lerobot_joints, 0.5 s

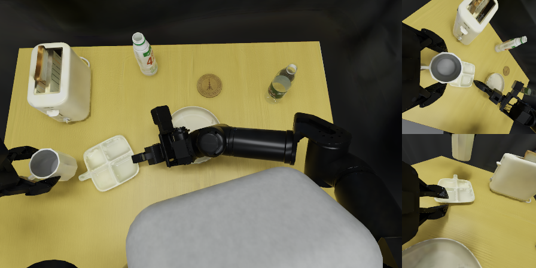R joints -53 -11 94 -82 -116 19 -26, 300 231 38, 4 67 -74, 35 -71 -62, 19. L joints 42 38 46 -127 -5 33 -82, 263 440 174, 30 -40 -87, -80 -60 0, 80. Camera 150 22 891, 25 -1 -97, -4 -100 0
{"right_j1.pos": -52.9, "right_j2.pos": -10.9, "right_j3.pos": 94.0, "right_j4.pos": -82.1, "right_j5.pos": -116.2, "right_j6.pos": 18.9, "right_j7.pos": -26.2, "right_grip.pos": 20, "left_j1.pos": 42.0, "left_j2.pos": 38.1, "left_j3.pos": 46.0, "left_j4.pos": -126.6, "left_j5.pos": -5.2, "left_j6.pos": 33.4, "left_j7.pos": -81.7, "left_grip.pos": 87}

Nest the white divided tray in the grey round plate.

{"right_j1.pos": -52.6, "right_j2.pos": -6.5, "right_j3.pos": 95.9, "right_j4.pos": -75.6, "right_j5.pos": -115.8, "right_j6.pos": 18.0, "right_j7.pos": -23.3, "right_grip.pos": 21, "left_j1.pos": 42.0, "left_j2.pos": 38.1, "left_j3.pos": 46.0, "left_j4.pos": -126.6, "left_j5.pos": -5.2, "left_j6.pos": 33.4, "left_j7.pos": -81.7, "left_grip.pos": 42}
